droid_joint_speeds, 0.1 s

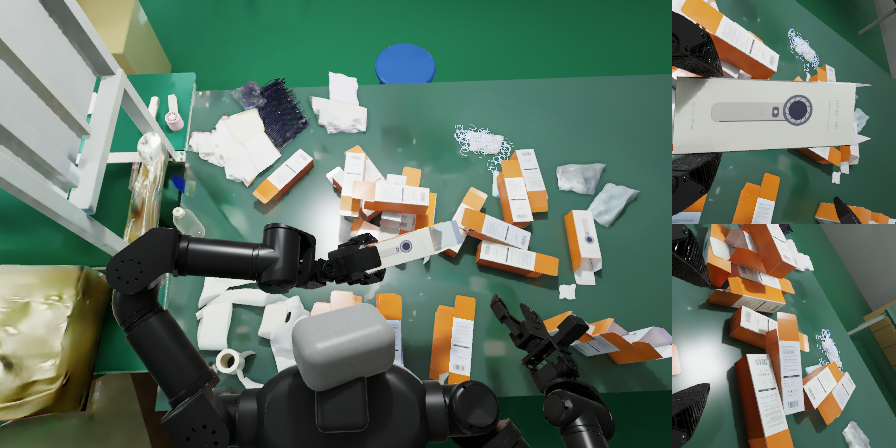R joints 90 -34 -57 -136 -91 7 7, 267 -471 223, 85 6 -53, -21 -88 -43, 92. L joints -116 35 -104 -132 105 34 25, 364 -115 349, 36 -66 -65, -93 -23 -28, 67. Camera 21 3 1362, 40 -1 -92, -4 -100 -1

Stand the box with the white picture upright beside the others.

[0.19, -0.84, -0.35, -0.19, -1.02, 0.03, 0.76, 0.00, 0.00, 0.00, 0.00, 0.00, 0.00, 0.00, 0.00, 0.71]
